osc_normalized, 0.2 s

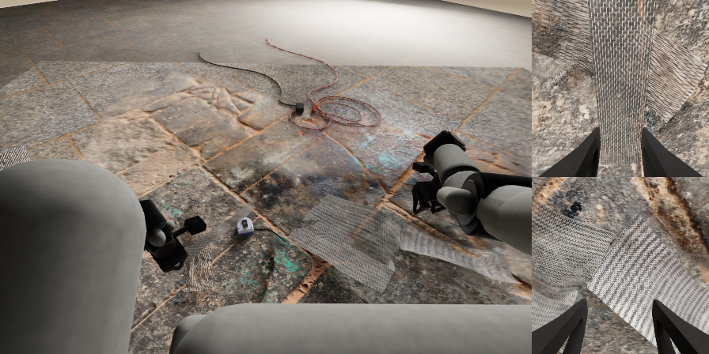R 527 -412 146, 0 0 -100, 9 -100 0, 51. L 388 292 88, 6 -6 -100, -74 -67 0, 32. Base. Camera 62 62 755, 70 -1 -72, 0 -100 2

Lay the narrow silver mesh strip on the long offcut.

[0.000, 0.000, 0.000, 0.000, 0.000, 0.000, -0.15, -0.035, 0.127, -0.002, -0.005, -0.008, 0.211, 0.41, 0.000, 0.000, 0.000]
